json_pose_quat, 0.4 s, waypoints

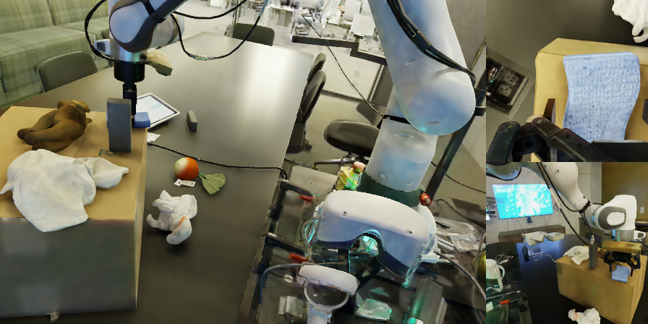R 670 -67 277, 0 -1 -100, -55 84 0, 85. Camera 193 678 690, 16 -85 -51, -95 -28 16
{"arm": {"position": [0.670, -0.067, 0.277], "rotation": [0.002, 0.287, -0.958, 0.003], "gripper": 0.085}}

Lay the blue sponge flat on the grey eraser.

{"arm": {"position": [0.675, -0.066, 0.274], "rotation": [0.001, 0.281, -0.960, 0.000], "gripper": 0.084}}
